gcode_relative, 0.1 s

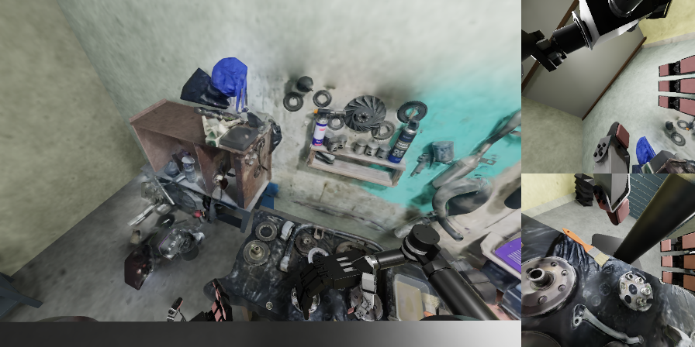R 276 -250 139, -91 41 0, 30 67 -68, 102, tips -33 87 165, 24 194 214, 23 221 190, 23 240 160. L 297 232 159, 98 8 17, 5 79 -62, 102, tips -29 -95 161, 21 -202 202, 17 -228 178, 15 -244 146. Base. Camera 108 -2 927, 71 0 -71, 0 -100 0

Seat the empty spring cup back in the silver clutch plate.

T1 G91 G1 X0.0 Y0.0 Z0.0 A0.0 B0.0 C0.0 S101.5
T2 G91 G1 X-0.4 Y3.3 Z-0.8 A7.0 B-8.1 C0.1 S102.2
